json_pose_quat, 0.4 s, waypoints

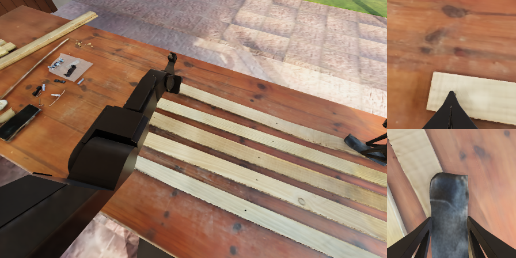R 457 -570 27, 34 34 -87, 70 -72 -1, 46. L 748 104 24, 61 -20 -77, -31 -95 0, 0. Base. Camera 220 24 562, 50 0 -87, 0 -100 0
{"right": {"position": [0.457, -0.570, 0.027], "rotation": [0.099, -0.898, -0.362, -0.230], "gripper": 0.046}, "left": {"position": [0.748, 0.104, 0.024], "rotation": [0.054, 0.928, -0.149, 0.338], "gripper": 0.000}, "base": [0.000, 0.000, 0.000]}

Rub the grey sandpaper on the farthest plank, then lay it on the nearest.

{"right": {"position": [0.455, -0.573, 0.026], "rotation": [0.097, -0.900, -0.362, -0.222], "gripper": 0.040}, "left": {"position": [0.741, 0.106, 0.013], "rotation": [0.053, 0.931, -0.147, 0.328]}, "base": [0.000, 0.000, -0.001]}
